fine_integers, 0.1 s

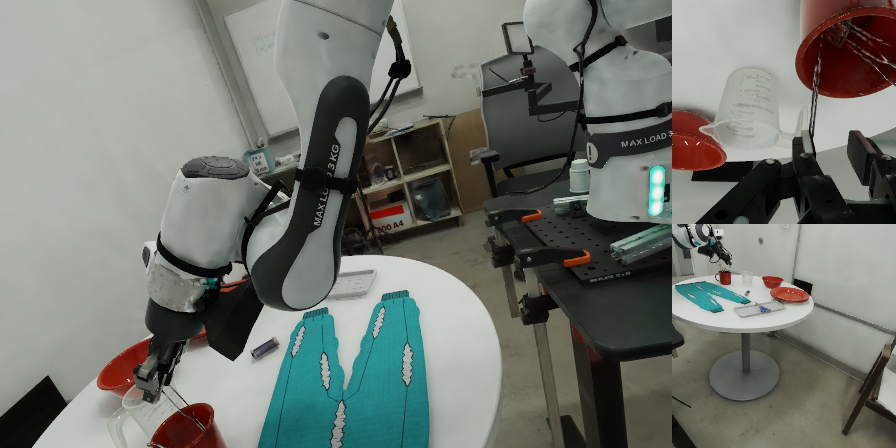R 757 270 143, 62 1 -79, -1 100 0, 31. Camera 346 679 439, 21 -93 -30, -95 -11 -30
75699,26996,14271,-139,24741,97,3133

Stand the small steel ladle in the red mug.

75507,26975,14485,-144,24741,99,3578
